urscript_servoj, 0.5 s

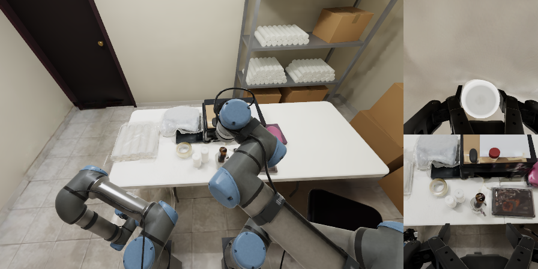R joints -44 -54 -110 -86 70 43, 372 -139 434, 47 -1 -88, -1 -100 1, 87. L joints -26 -173 -120 16 81 129, 303 428 -399, 8 -18 -98, -91 -41 0, 54. Camera -82 -50 982, 66 0 -75, -4 -100 -3
servoj([-0.7599, -0.9425, -1.9157, -1.5071, 1.2157, 0.7447]) # right
rq_move(1) # right
servoj([-0.4596, -3.0160, -2.1011, 0.2794, 1.4152, 2.2550]) # left
rq_move(99) # left

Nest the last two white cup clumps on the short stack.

servoj([-0.4499, -2.7285, -2.3057, 0.1961, 1.4165, 2.2649]) # left
rq_move(138) # left
